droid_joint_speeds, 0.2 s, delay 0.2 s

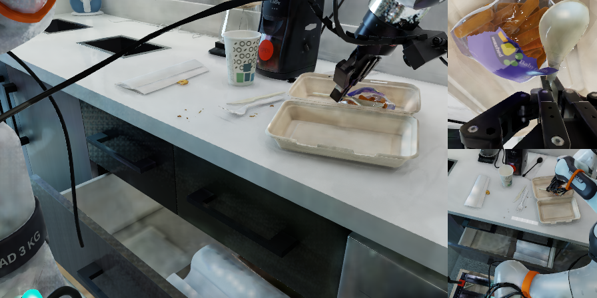R joints -69 60 69 -102 -34 122 -80, 635 -43 41, 2 44 -90, -100 4 0, 8. Camera -73 -385 309, 66 60 -46, 67 -74 0

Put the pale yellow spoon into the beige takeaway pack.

[0.01, 0.00, -0.01, 0.01, -0.01, 0.01, 0.00, 0.75]
